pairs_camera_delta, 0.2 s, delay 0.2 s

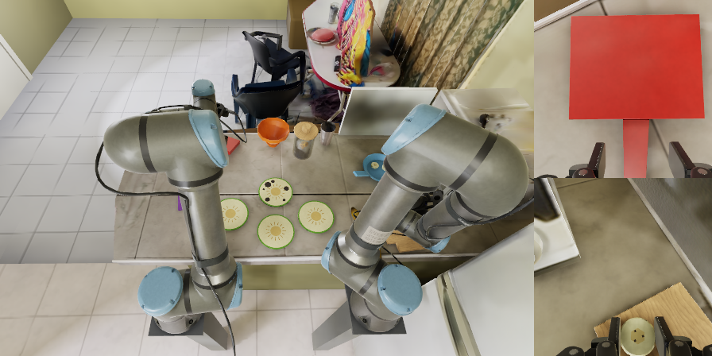R 582 180 1060, 60 61 52, -33 77 -54, 32. L -223 -123 1222, -1 56 83, 92 33 -21, 56. Camera 997, 1 -57 -82

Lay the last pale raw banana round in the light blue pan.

R: position x=+0 y=-7 z=-10 grip=-1 | L: position x=+0 y=+0 z=+0 grip=+1
